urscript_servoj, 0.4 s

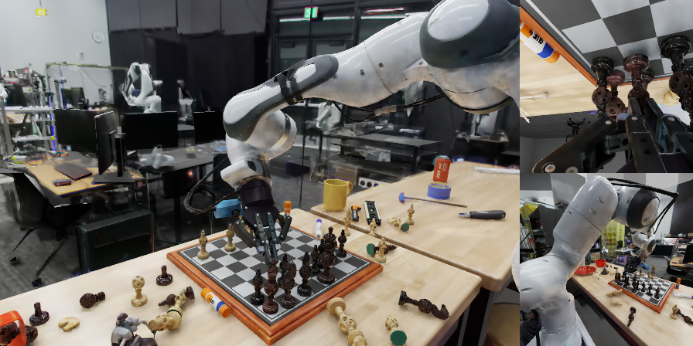R joints -40 37 45 -97 -3 83 -148, 472 48 89, -66 28 -69, -39 -92 -1, 8. Camera 58 465 412, 72 -65 -24, -67 -74 3
servoj([-0.6947, 0.6500, 0.7873, -1.6864, -0.0575, 1.4409, -2.5890])
rq_move(229)

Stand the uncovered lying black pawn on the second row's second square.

servoj([-0.7023, 0.6591, 0.7972, -1.6832, -0.0689, 1.4410, -2.5826])
rq_move(254)
